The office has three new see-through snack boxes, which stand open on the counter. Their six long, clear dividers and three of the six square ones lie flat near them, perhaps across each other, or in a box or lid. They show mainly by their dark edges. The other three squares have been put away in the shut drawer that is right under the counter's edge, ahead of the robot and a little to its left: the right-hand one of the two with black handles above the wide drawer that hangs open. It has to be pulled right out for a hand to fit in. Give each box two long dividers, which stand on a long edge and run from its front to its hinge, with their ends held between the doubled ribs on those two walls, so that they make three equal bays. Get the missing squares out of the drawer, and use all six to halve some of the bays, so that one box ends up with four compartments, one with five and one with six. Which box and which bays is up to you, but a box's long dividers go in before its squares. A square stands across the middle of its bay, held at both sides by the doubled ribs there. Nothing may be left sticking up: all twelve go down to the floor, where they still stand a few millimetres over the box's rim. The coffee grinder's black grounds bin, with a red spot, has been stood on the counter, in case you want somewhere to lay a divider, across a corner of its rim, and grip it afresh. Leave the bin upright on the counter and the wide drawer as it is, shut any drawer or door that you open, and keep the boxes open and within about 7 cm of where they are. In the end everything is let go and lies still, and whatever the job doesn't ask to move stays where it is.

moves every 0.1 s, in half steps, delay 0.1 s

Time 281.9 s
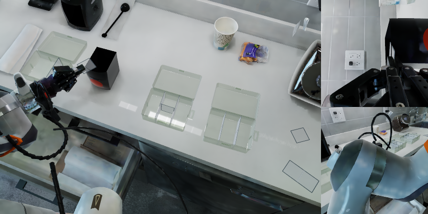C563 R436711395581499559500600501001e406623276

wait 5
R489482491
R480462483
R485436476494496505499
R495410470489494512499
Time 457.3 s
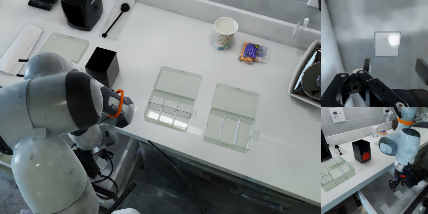C563 R443780335501600502413500549068e447620309

R496506490493498501500
R496500495
R497494500
R498494501
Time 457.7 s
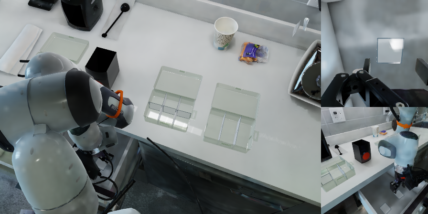C563 R442781334501600499413501549068e446622311

R500494500
R502496499
R502496499
R500496500
R500496500
R499496498
R499496498
R499520498
R499544498
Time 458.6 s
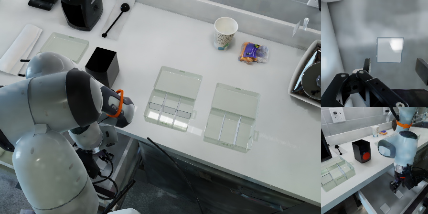C563 R442781334500600498413501549068e447623311

R500558500
R504568502
R505564503
R504554505
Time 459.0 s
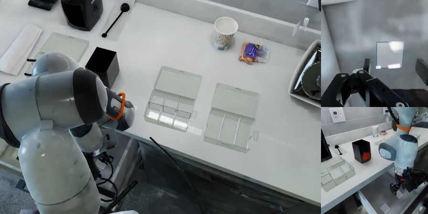C563 R442786333500600498414500550068e448625314

R504540507
R502530509503496497500
R502522509503496497500
R502518509503496497500
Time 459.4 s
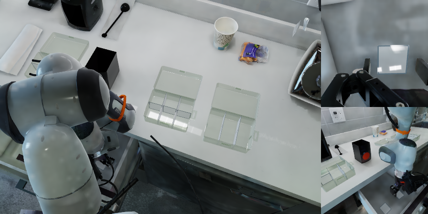C563 R442789333500600498414501550068e448628316

R502518509503496497500
R502518509503496497500
R502516506
R501514502
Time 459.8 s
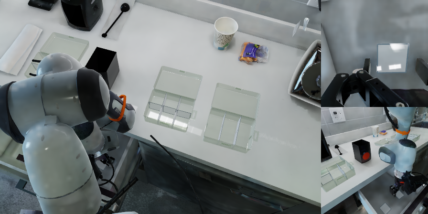C563 R442790334500600499413501550068e448628316

R500508500
hold
hold
hold
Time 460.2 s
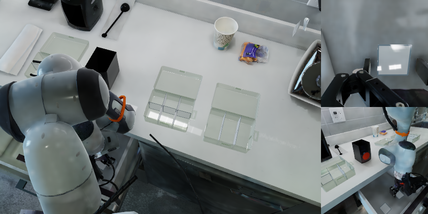C563 R442792334501600499413501549068e448630317

hold
R503496500
R503496500
R503496500
R503496500
R503496500
R503496500
R503496500500502500460
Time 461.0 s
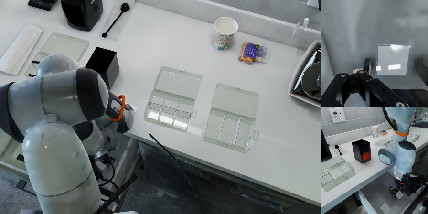C563 R442792334501600499412501548068e447630317

R501496502500502500460
R500496500500500500460
R499492498500500500460
R500496494500500500460
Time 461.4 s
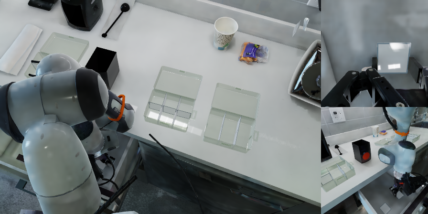C563 R442791335501600500412501548047e448629317

R500496494500500500460
R500496494500500500460
R499496496
R499496496
R499496496
R499496496
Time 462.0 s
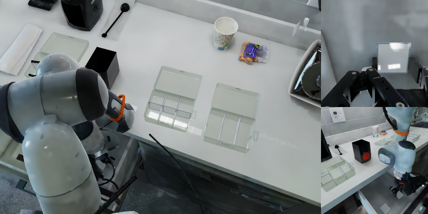C563 R442791334501600500412501548047e447629317

R500496497
R500496500
R498496501
hold
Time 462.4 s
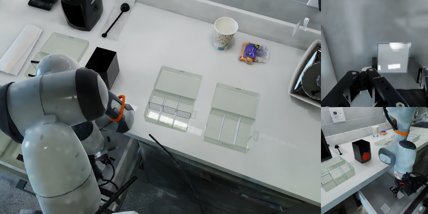C563 R442791334501600499412501548047e447629317

hold
hold
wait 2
R501470502
R501438502
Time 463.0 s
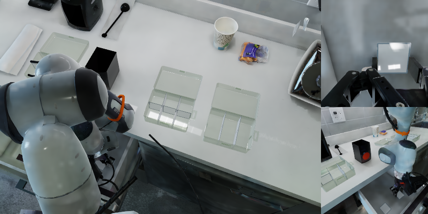C563 R442790334501600500412501548047e447627315

R500400500
R496370498
R493354498
R492350497500506503490
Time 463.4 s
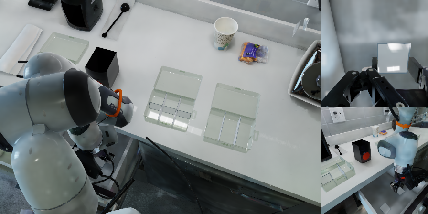C563 R443776335502600499411502545047e446619307

R493354495500508503490
R495362494500510503490
R496388495498510501490
R498412494500510500490
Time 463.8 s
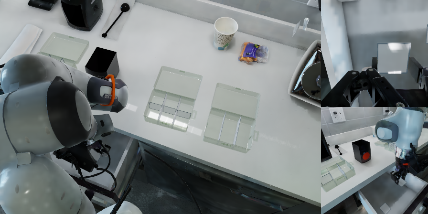C563 R442756335501600500411501545047e446609295

R499448496500510500490
R500474494499508498490
R502490496497508500490
R505494496496508498490
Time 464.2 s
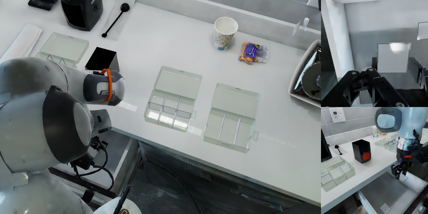C563 R442750334500600501411500545047e447605289

R504496499496508498490
R503494500496508498490
R503496503497508500490
R501496504
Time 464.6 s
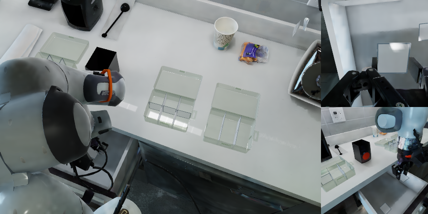C563 R442750333500600500412500548047e447605288

R501496507
R501498507
R501500507
R501502504
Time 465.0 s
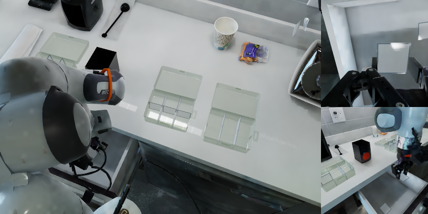C563 R442749334500600500413500549047e447605288

hold
R503504500
R503504500
R502504499
hold
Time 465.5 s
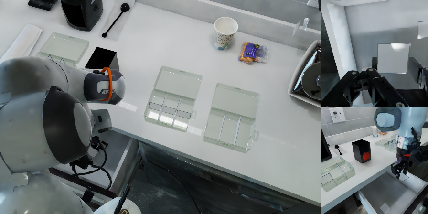C563 R442749335500600500413500549047e447605289

hold
hold
hold
hold
hold
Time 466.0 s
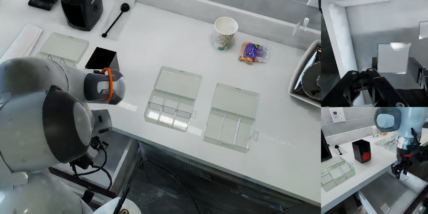C563 R442750334500600499413501549047e447606289

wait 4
R497498500e500500497
R487498503503508503490e502498496
R471498507504520507490e505496493
R454496511508536515490e509492489
R435494517511552519490e514488482
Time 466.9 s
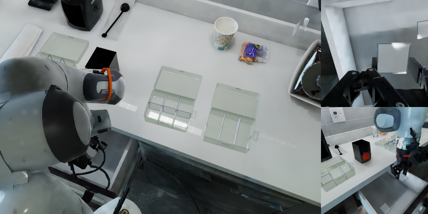C563 R440749335498600499416499554047e447606289

R425490526514568525490e521484476
R416484534518580530490e529480469
R410474539519592534490e535474461
R409464542517602538490e541470453
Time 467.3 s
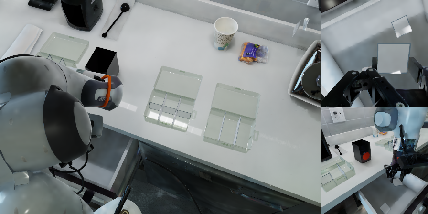C563 R427749340487599507441487580047e448605288

R413454547514612541490e546468446
R422446550511620543490e551468442
R434440555510628545490e552468438
R447436557507634547490e553468433
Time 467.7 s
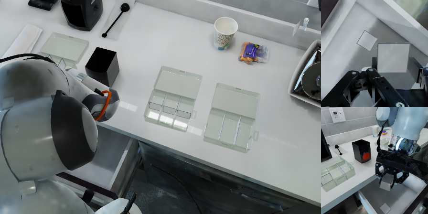C563 R413743349475594522497477597047e451603284

R464432559504638550490e553470430
R481432554501642552490e553470427
R500436545496644554490e553472424
R518442532491644553490e552474423
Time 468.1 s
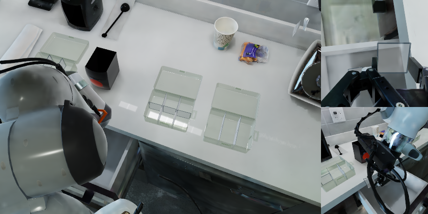C563 R406734361473587541565485575047e456600278

R533446522489642555490e552478423
R546454513488640553490e548480421
R561460503487638552490e545482421
R570468492485636550490e542484421
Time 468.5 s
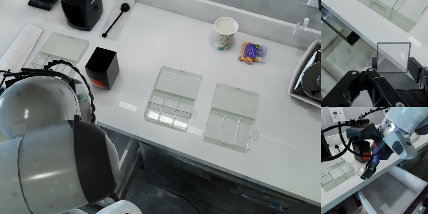C563 R409726368481583552598513516047e460597271

R575478479483630547490e541488422
R574486467483624544490e536490423
R574492457483616541490e535492424
R571498448483608539490e533494428
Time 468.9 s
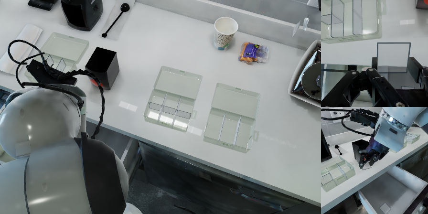C563 R416723369493584553582535456047e464596264

R567502443484600533490e530496431
R562506440485588529490e527496437
R554508440486578523490e524498442
R546510441487564519490e522500446
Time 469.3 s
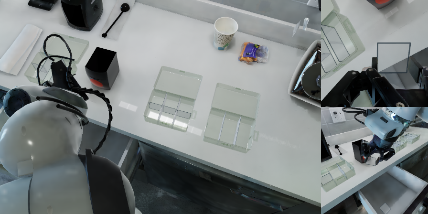C563 R423722366500587549548543423047e466595258

R540510446488552513490e519500454
R533510453491538508490e517500461
R527508458493524504490e515500468
R521508463494516500490
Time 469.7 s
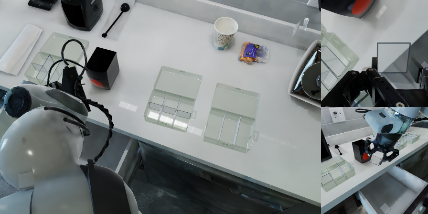C563 R426722363503589546530543415047e467595255

R519508464496512498490
R518508466495510497490
R516508467495508497490
R513506473496506498490
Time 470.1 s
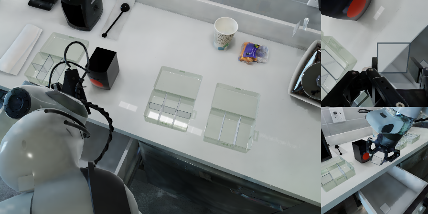C563 R427723361505589545527542413047e467595254

R507502481
R504500489
R499500496
hold
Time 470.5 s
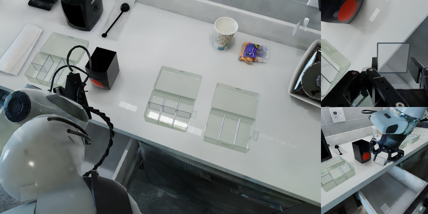C563 R428723358506590544526541412047e468595251

R497502503
R495502504
R497502503
R497502503
R498502504
R498502504
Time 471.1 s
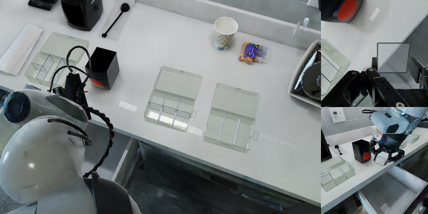C563 R428723358506590544526541413047e469595251

R498502504
R501502504
R503474519496514501490
R508448533491526502490
R512406559484544506490
R515372575480556507490
R518380588478566511490
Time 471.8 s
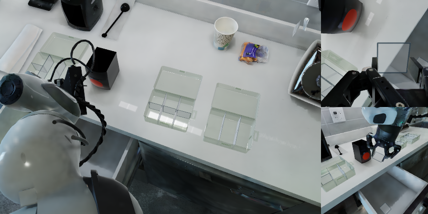C563 R430714364512593535504534406047e469595252

R519404595476572513490
R522448601476576515490
R521486609476580515490
R521510615478582517490
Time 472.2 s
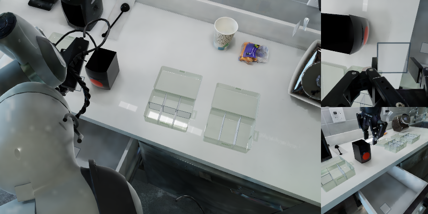C563 R432700374512598518466522409047e466596258

R522518619479584518490
R525516616482580519490
R527512612485576519490
R524520594488560513490
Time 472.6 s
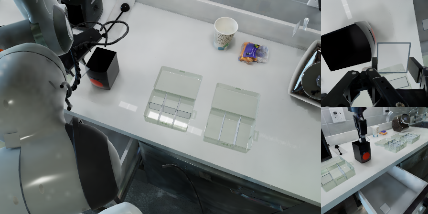C563 R434702388504600504430506429047e459598273

R521530575492548509490
R516540552495530504490
R513546533497516500490
R513540524499508498490
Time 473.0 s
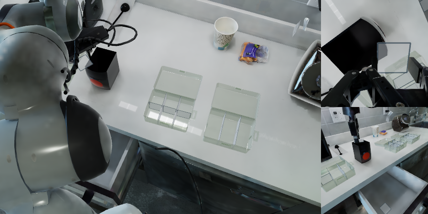C563 R435706395500600500418500443047e455601282

R513530521
R514522522
R514520522504504499490
R514518522506504500490
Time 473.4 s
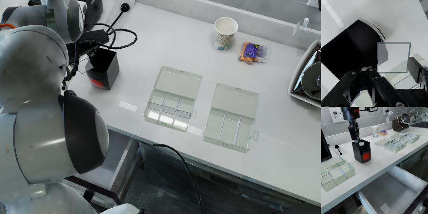C563 R435710395500600498418499443047e454602285

R514516522506504500490
R516514521507504499490
R516512521506502498490
R517510520506502498490
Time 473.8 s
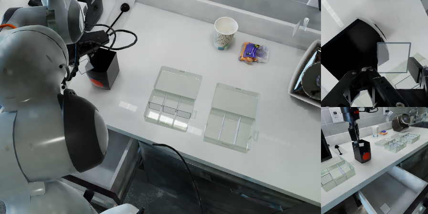C563 R434710395500600498417499444047e454603285

R516510518
R516510518
R515508514
R511506509
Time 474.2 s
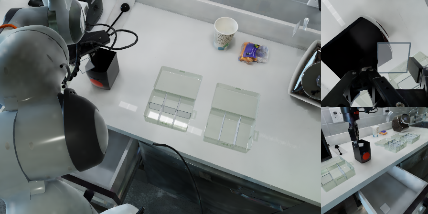C563 R436711397500600500417500445047e454603286

R507504505
hold
hold
hold
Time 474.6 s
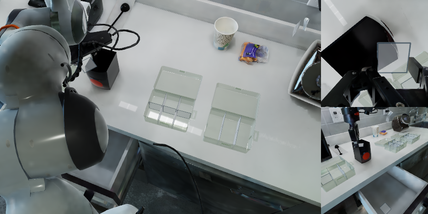C563 R436712398501600500417501445047e454603286

hold
hold
hold
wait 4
R500498497498500501516
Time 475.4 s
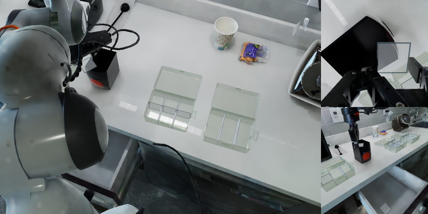C563 R436712398501600500417501444047e454603286

R500498497498500501516
R500498497498500501516
R499498498498500501510
R497498497
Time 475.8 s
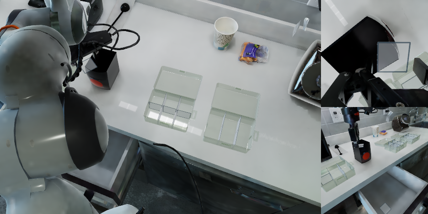C563 R437712398501600500417501445063e454603286

R497498497
hold
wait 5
R496474495505500493467
R493452492511500485467
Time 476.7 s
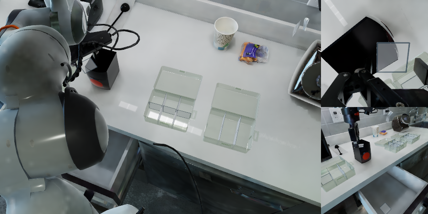C563 R436712398501600500417501445060e454603285

R487454485525500462470
R479468476538500443479
R468488464547500432488
R459502462554498431500
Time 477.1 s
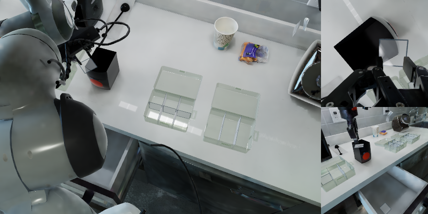C563 R436705396527595513420530447030e453601280

R461508465555496433500
R467510468555494433500
R478512474554496431500
R484514482553496430500
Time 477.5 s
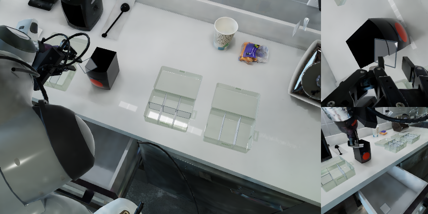C563 R431705391559572537440569460030e449601277

R489524496554496428500
R491534508553496427500
R491540514551496428500
R488542516550496430500
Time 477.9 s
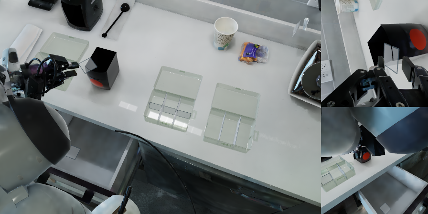C563 R433707388579535551471594481030e437606281

R483534520541496440500
R479528524534494451500
R478518527523494469500
R480508526514494482500
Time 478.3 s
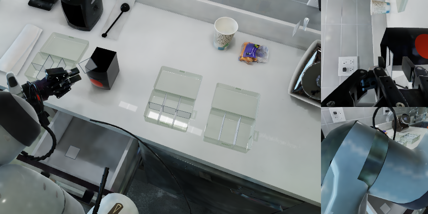C563 R433711388584504554497600497030e424615288

R483500523509494492500
R486494520505494496500
R488494516505494496500
R488496513503494497500
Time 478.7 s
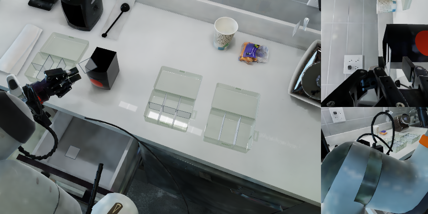C563 R432711390584501555499600500030e421618290

R489500509503496497500
R492504507
R495508504
R498508504
